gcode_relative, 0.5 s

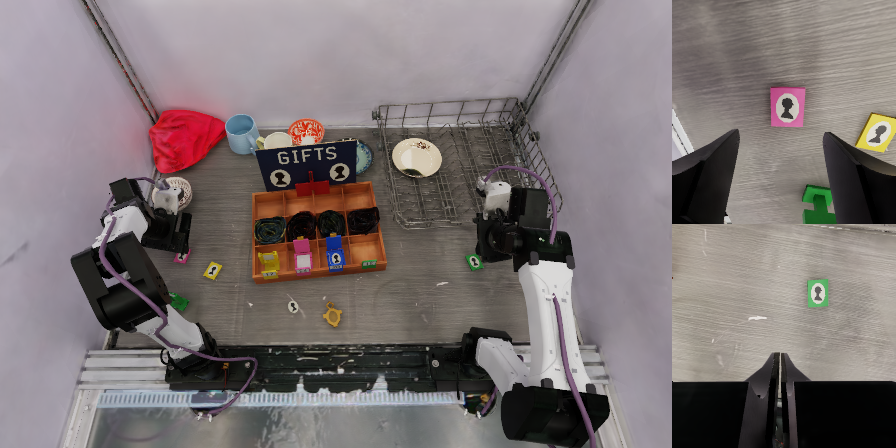R 214 -313 194, 56 9 -82, 18 -98 1, 0. L 298 440 62, 38 -4 -92, -17 -98 -3, 66. Camera -167 -5 978, 50 1 -87, -1 -100 -2

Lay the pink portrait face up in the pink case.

T2 G91 G1 X0.2 Y-0.3 Z-0.5 A-0.1 B0.0 C-0.1 S65.9
